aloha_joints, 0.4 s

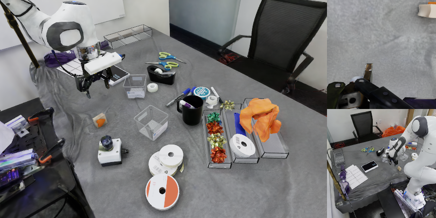R joints -46 12 43 -151 -23 155 -86, 402 1 103, -7 -2 -100, -98 -20 7, 89. Camera 267 -716 612, 39 62 -68, 82 -58 -5
[-0.807, 0.203, 0.745, -2.643, -0.403, 2.701, -1.500, 1.00]

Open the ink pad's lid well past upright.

[-0.632, 0.380, 0.682, -2.437, -0.486, 2.547, -1.324, 0.99]
